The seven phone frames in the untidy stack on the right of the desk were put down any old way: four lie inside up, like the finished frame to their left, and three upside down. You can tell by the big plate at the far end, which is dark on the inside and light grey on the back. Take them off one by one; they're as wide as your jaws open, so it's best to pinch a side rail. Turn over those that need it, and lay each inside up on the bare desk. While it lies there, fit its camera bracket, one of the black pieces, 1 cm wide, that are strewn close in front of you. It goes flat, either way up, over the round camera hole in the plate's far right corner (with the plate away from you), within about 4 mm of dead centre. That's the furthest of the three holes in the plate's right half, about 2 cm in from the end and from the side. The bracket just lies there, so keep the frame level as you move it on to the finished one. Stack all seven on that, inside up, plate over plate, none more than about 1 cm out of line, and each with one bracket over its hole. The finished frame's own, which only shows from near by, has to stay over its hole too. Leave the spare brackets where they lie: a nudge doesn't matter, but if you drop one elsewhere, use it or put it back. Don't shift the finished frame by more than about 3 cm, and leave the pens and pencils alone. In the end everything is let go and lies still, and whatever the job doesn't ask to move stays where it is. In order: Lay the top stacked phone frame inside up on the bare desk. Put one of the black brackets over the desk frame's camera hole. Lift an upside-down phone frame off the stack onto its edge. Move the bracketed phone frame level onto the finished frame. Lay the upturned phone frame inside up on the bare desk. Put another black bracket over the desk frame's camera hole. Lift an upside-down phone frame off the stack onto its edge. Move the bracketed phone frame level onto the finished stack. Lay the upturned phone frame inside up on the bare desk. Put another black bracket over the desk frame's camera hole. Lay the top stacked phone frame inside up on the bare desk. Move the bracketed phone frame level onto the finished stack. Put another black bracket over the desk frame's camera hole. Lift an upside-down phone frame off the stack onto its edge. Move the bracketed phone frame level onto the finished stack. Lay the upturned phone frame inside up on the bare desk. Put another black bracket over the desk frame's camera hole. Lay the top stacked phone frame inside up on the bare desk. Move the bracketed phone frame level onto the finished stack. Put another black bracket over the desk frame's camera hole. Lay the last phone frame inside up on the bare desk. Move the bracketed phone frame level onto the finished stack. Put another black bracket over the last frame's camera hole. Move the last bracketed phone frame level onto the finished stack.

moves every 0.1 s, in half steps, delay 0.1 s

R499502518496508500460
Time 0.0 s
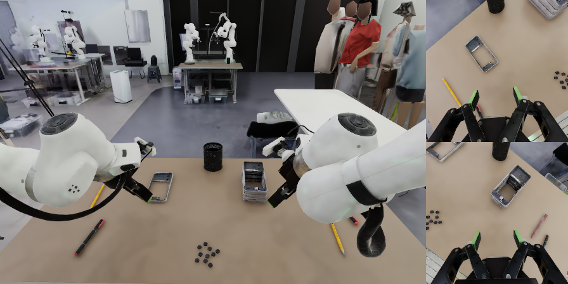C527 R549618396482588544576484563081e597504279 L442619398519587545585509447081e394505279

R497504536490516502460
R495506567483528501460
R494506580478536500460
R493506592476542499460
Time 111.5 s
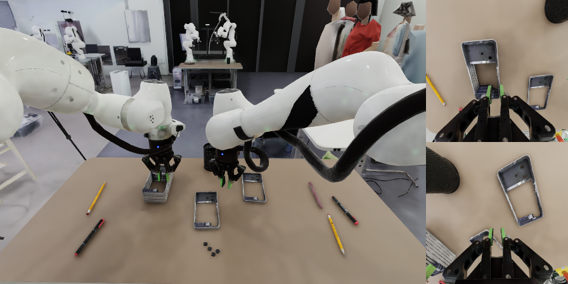C527 R514635431501600501591499458019e576531335 L456628429499600501600501501018e411521326

R611500534501466502500 L591522438
R606500532501468502500 L582518442502496499500
R595500530501470502500 L578516448
R567500520501478502500 L556512464502498499500
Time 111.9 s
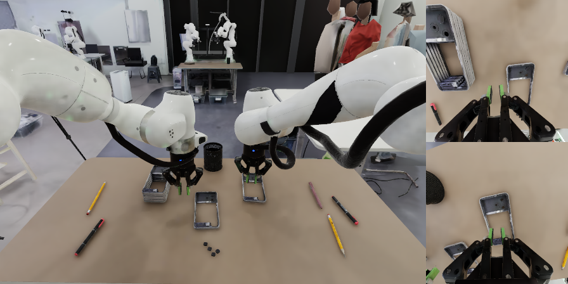C527 R537635439501600502598499482019e584528336 L475632416499600501600501504018e416520322

R549500514501484502500 L538510476
R526498506501490502500 L520508490
R516498502501494502500 L516506491
R506496500 L510502498
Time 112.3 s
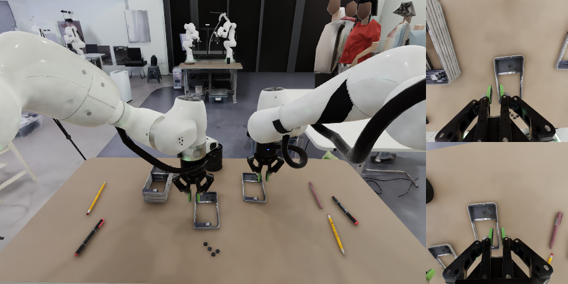C527 R547636442500600502600500492019e588528336 L482634411500600501600500504018e418520321

L503502501
R498498496
R498498496
hold
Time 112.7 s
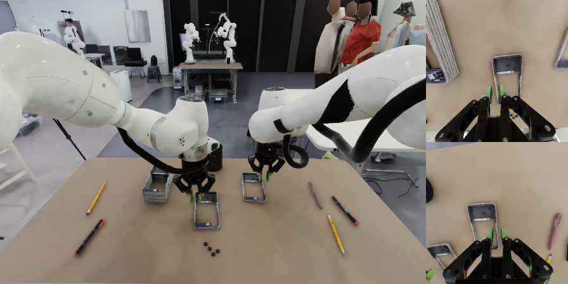C527 R547636442500600502600500493019e589528336 L483634411500600501600500505018e418520321

hold
hold
hold
hold
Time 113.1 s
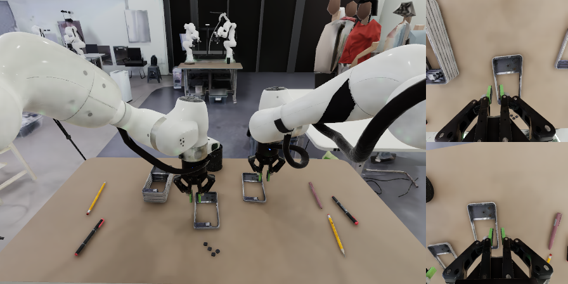C527 R547635442500600502600500493019e589527336 L483634411500600502600500504018e418520321

hold
R499516503 L499516503
R497532503500498500500 L498534505
R496536506 L498538505
R499528507 L499528503
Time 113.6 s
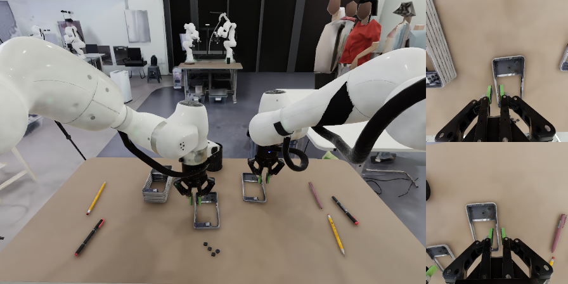C527 R547639442499600502600501494019e589528337 L483639411500600501600500504018e419521323

R502512504 L500510500
R501510502 L500508500
R501508502501500497482 L500506500500500500482
R501504502501500497482 L500502500500498500482
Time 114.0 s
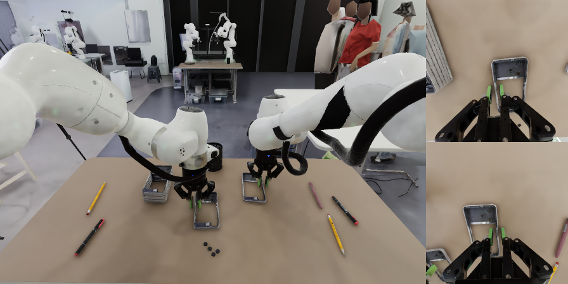C527 R547642442499600502600501494018e589530338 L483642411500600501600500504017e419522324

R502500504502500499484 L498498501500498500484
R502500504502500499493 L498498501500500500493
R501484502500500500495 L498482501500500500495
R500468500499500498495 L500464500500502500495
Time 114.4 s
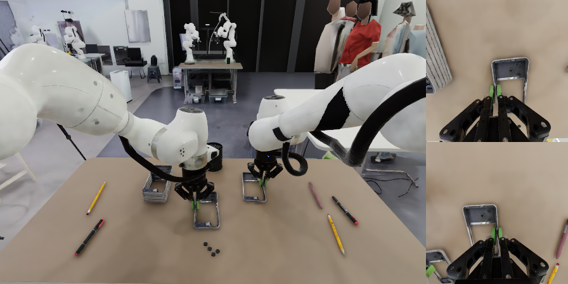C527 R547642443499600503600501494005e588530338 L483642412500600502600500505005e419522324

R500458500499500498495 L499456498500500500495
R499462498 L501464497
R499478498 L501480497
R500486500 L501486497
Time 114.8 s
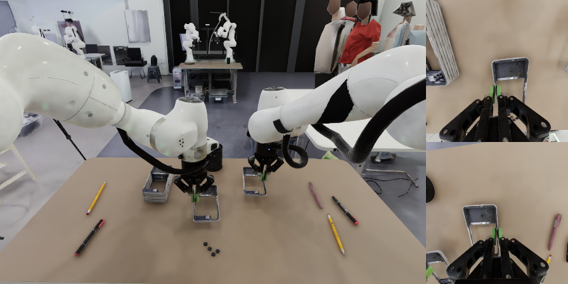C527 R547635442500600503600500494005e588528336 L483634412500600502600500505005e418520322

R498494501 L499490498
L499496498
hold
hold
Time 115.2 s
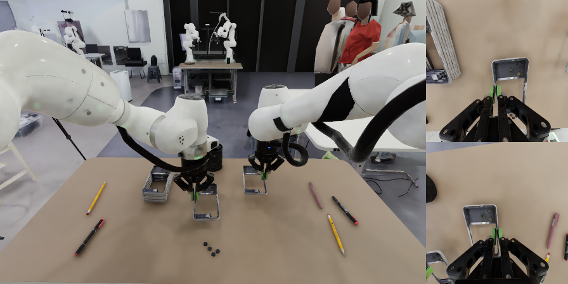C527 R547634442500600503600500494005e588527335 L483633412500600502600500505005e417520321

R478500488 L485494515
R459500474500498500495 L468488533498502501495
R427502448500496500495 L442478563498506501495
R411500437500494500495 L431474578498506501495
R399502429499494498495 L424472583498506501495
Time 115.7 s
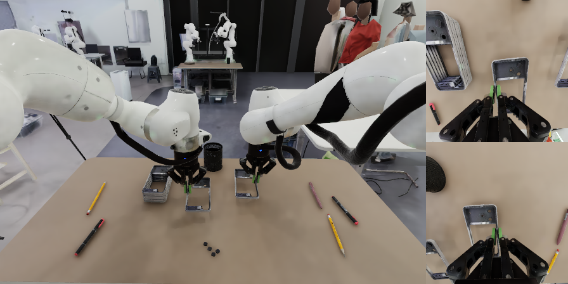C527 R536634435500600502600500497005e585526333 L474630421499600502600501503005e416521323

R397502430501494497495 L427472580498506501495
R399504429501494497495 L449478560
R399502429502494499495 L464484543498502501495
R419510445500494500495 L481492523
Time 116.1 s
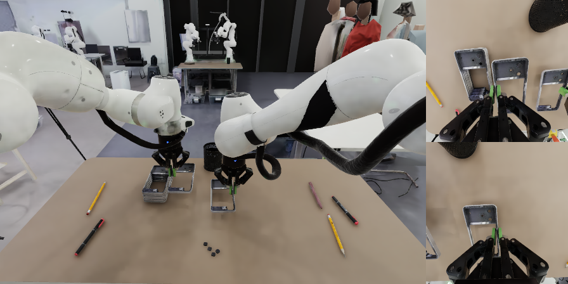C527 R513635420500600501600500502005e579524329 L460625435499600502600501500005e413524329

R437520459 L487494516
R472530484 L494496507
R488534496502498499495
R502526504
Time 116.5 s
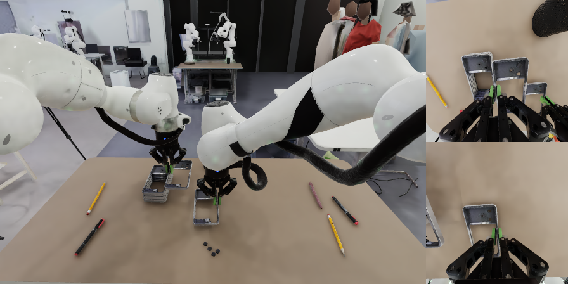C527 R502640412501600501600499505005e574525329 L458624438498600501600502500005e413525331

R501516502
R500508500
R501506502
R501504502502502499514
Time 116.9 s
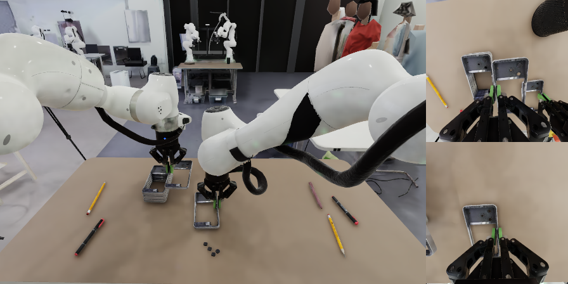C527 R502642412501600501600499505005e574526330 L458624438499600501600501499005e413525331

R499502503502502499511
R501502502502500499511
hold
R501480502
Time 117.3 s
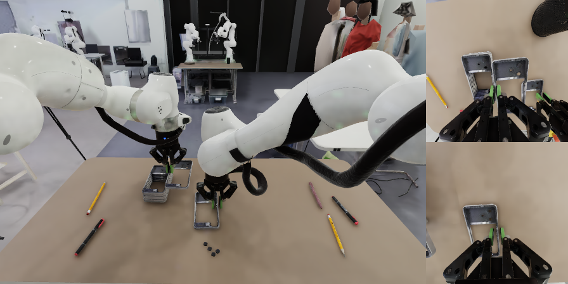C527 R502642412501600502600499504016e574526329 L458624438499600501600501499005e413525331

R499458498
R497450460497506499500
R496460424497512499500
R492488393498516501500
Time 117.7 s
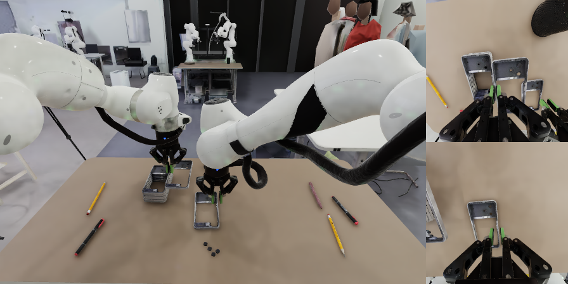C527 R502635408501600501600499502016e575522325 L458624438499600501600501499005e413525331

R493500384501518502500
R494508381499518503500
R494506381501518502500
R495502394499516503500
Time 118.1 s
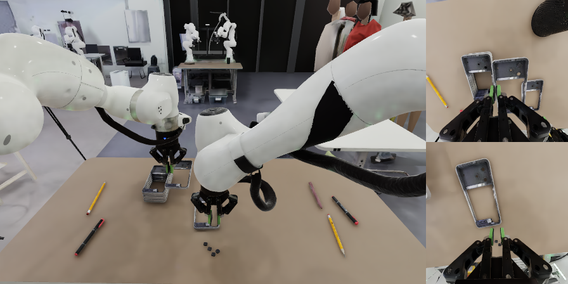C527 R500635384501600500599499489016e577514312 L458624438499600501600501499005e413525331

R495502405500514500500
R496502432498512501500
R496502450500508500500
R501500471
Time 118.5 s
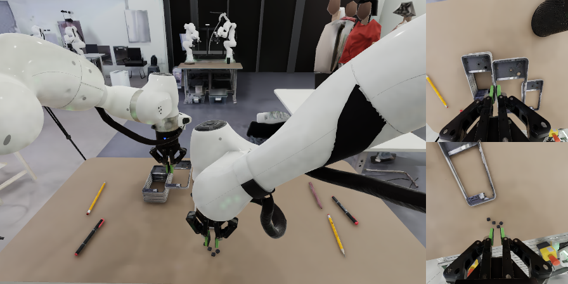C527 R499635366501600500598499479016e579510303 L458624438499600501600501499005e413525331

R500500480501504502500
R498500490
hold
hold
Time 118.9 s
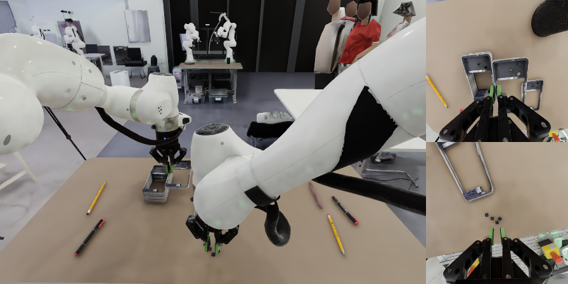C527 R499635363500600500597500478016e580509301 L458624438499600501600501499005e413525331

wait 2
L478500505
L456500509
R500516500 L424500514500502500495
R500532500 L410500513
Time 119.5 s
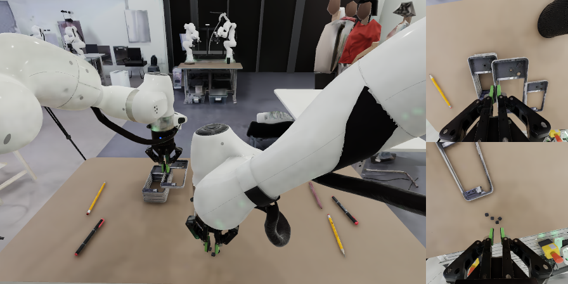C527 R499636363500600500597500477016e579509301 L450624440498600501600502499005e411525331

R500538500 L423508512
R502530504 L443518509
R502516504 L477526503
R501512502 L492528501
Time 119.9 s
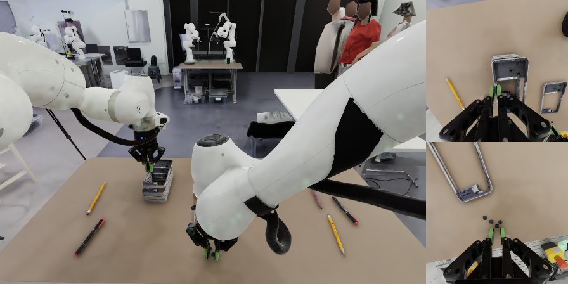C527 R499642363500600500597500477016e578510304 L437626442498600501600502499005e407524331

R500510500 L501520502
R501508502 L500514500
R501506502 L500506500
R501506502 L500504500
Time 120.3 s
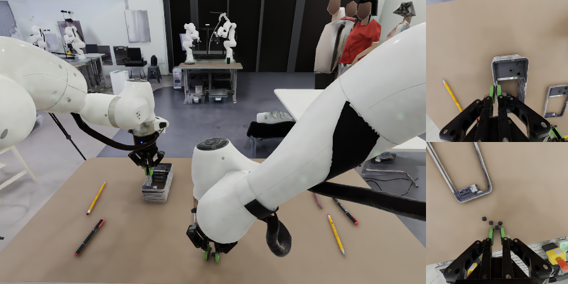C527 R499643363500600500597500477016e577511305 L437630442498600501600502498005e407525332

R501504502499500498484 L500502500501500502514
R501502502499500498484 L500502500501500502513
R501502502499500498486 L498500501500500500512
R503502501500500500492
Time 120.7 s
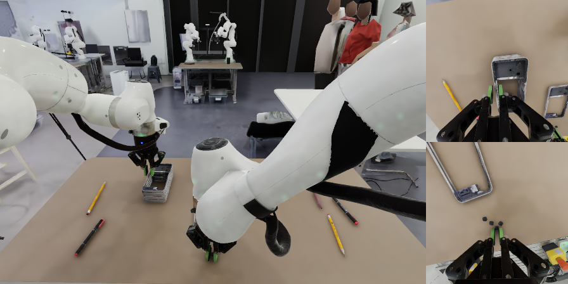C527 R498643363500600500597500477009e577511305 L437630442498600501600502498016e408525332

R503484501502500499492 L500486500
R503464501500500500492 L502472499
R503450501 L501464497
R499450498 L498468496
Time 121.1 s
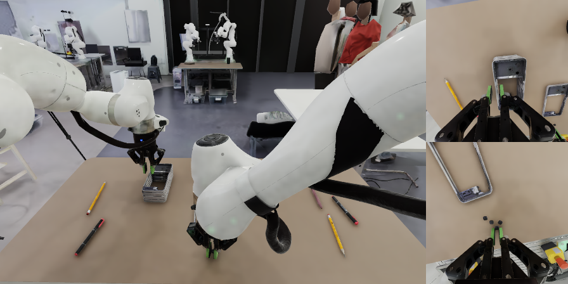C527 R499639364500600500597500477009e578510303 L437627443498600501600502498018e407524331

R499470498 L501482497
R499480498 L501488497
R499490498 L501494497
R499492498 L499496498
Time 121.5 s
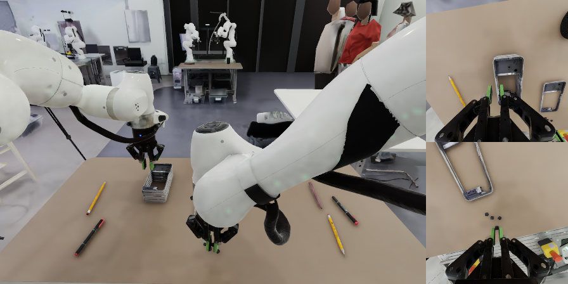C527 R499634363500600500597500477009e580509300 L437623443498600501600502498018e407523330

R499496498
hold
hold
hold
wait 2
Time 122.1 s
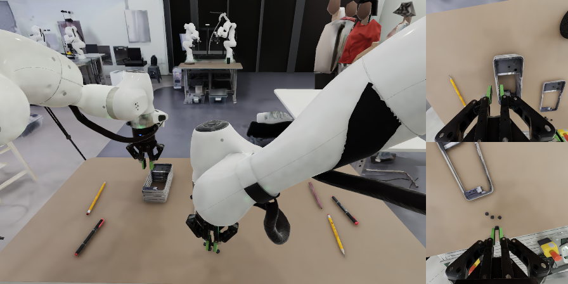C527 R499633363500600500597500477009e580509300 L437623442498600501600502498018e407523330

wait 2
R500500522500504500492
R499500544500508500492
R497502577500514500492
R494504596501518497492
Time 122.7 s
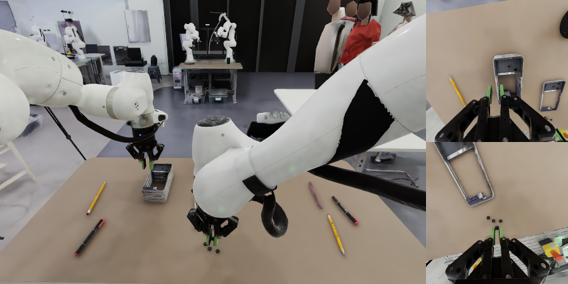C527 R499633369499600499596501473009e579510303 L437623442498600501600502498018e407523330

R494504611501522497492
R493502618499522498492
R493504620500522500492
R495502619501522497492
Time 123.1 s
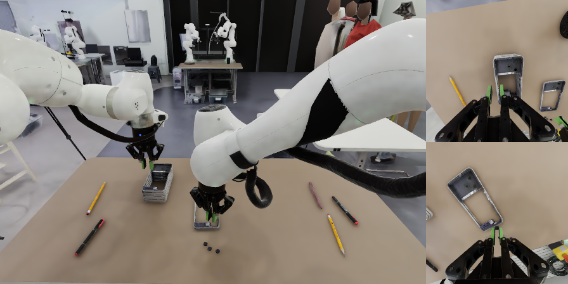C527 R498633395499600499590501456009e575518317 L437623442498600501600502498018e407523330

R493502604501520497492
R492502596499518498492
R494502570499514498492
R495502550501510497492
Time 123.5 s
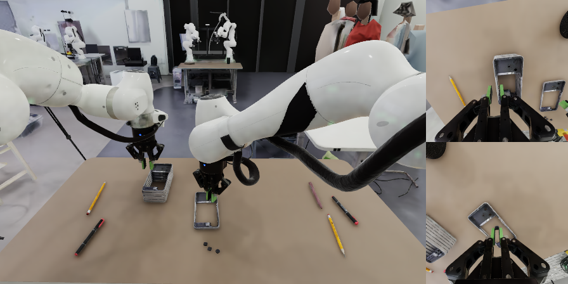C527 R497633413500600499584500446009e571525327 L437623442498600501600502498018e407523330

R494500526502506499492
R498502520
R502504510
R500504504
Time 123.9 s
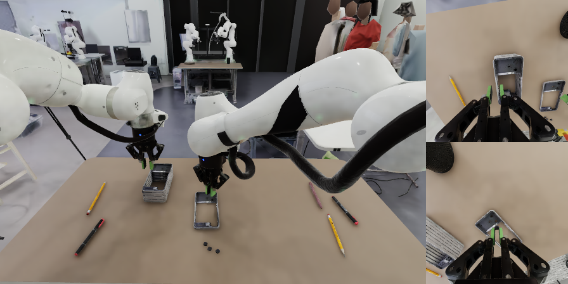C527 R497633418500600500582500442009e569529330 L437623442498600501600502498018e407523330

hold
hold
R497516519
R496530536
R496540536
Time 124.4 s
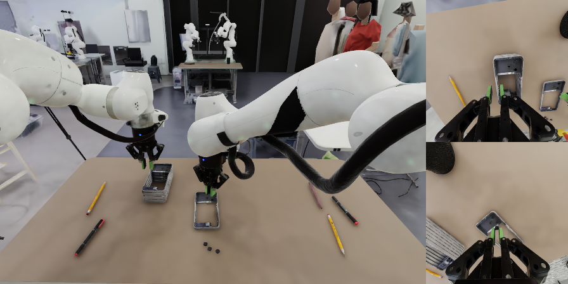C527 R496636421499600500582500442009e569531332 L437623442498600501600502498018e407523330

R498538520
R498520505
R499514503
R501512502
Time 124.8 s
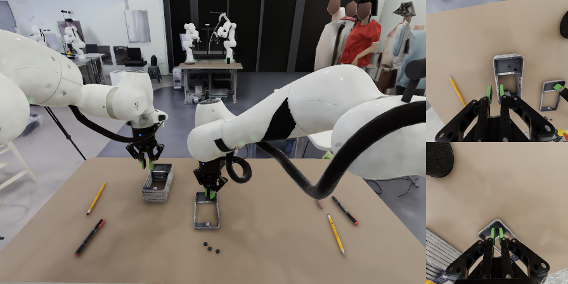C527 R496641424500600499582500443009e567536336 L437623442498600501600502498018e407523330

R501510502
R501506502502500499514
R501502502502500499505
R501502502501500497505 L519504488
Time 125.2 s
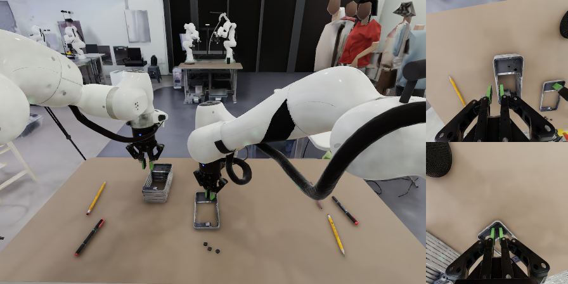C527 R496642424499600499582500443016e567536336 L437623442498600501600502498018e407523330

L536510477500498500500
R501476502 L565516458
R501452502 L578520448503496501500
R542428491500500500537 L589522439503496501500
